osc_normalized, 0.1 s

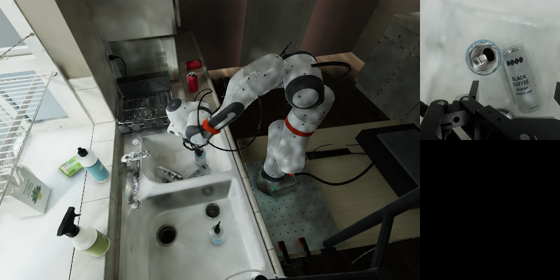R 372 -157 14, -23 -6 -97, -27 96 0, 88. Camera 398 486 900, -9 -61 -78, -99 15 0

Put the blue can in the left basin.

[0.000, -0.023, -0.023, -0.002, 0.008, 0.010, -1.00]
